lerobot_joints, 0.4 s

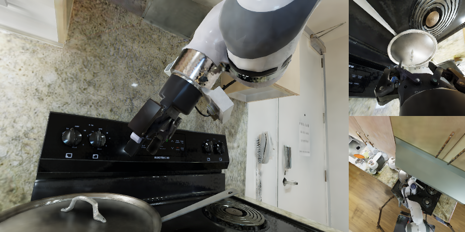R joints 12 33 8 -94 1 157 -10, 759 265 261, 44 23 -87, -43 90 2, 89. Camera 483 476 293, 67 -73 15, -74 -66 9
{"j1.pos": 11.6, "j2.pos": 33.1, "j3.pos": 8.0, "j4.pos": -94.3, "j5.pos": 0.9, "j6.pos": 156.9, "j7.pos": -10.3, "grip.pos": 100}

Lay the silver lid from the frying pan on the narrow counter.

{"j1.pos": 12.1, "j2.pos": 36.8, "j3.pos": 7.9, "j4.pos": -89.2, "j5.pos": 0.0, "j6.pos": 156.5, "j7.pos": -11.1, "grip.pos": 100}
